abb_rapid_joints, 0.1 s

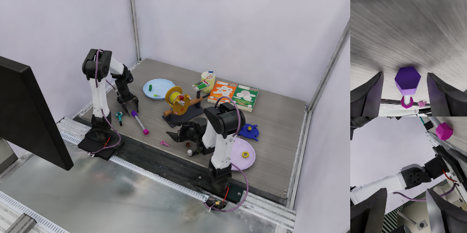R joints 49 90 8 64 -21 113, 146 5 106, 31 91 -29, -54 -8 -84, 44. L joints 13 102 53 -48 14 -42, 235 291 15, -6 -27 -96, 83 -55 10, 45. Camera -623 -412 1006, 65 33 -69, 45 -89 0
T_ROB_R: MoveAbsJ [48.7,89.8,8.5,63.6,-20.6,112.8], vmax, fine, tool0;
T_ROB_R: g_MoveTo 43.5;
T_ROB_L: MoveAbsJ [12.9,101.6,53.1,-48.2,14.2,-42.4], vmax, fine, tool0;
T_ROB_L: g_MoveTo 44.6;

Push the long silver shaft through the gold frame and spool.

T_ROB_R: MoveAbsJ [48.9,92.1,8.5,65.6,-19.7,112.7], vmax, fine, tool0;
T_ROB_R: g_MoveTo 42.4;
T_ROB_L: g_MoveTo 43.5;
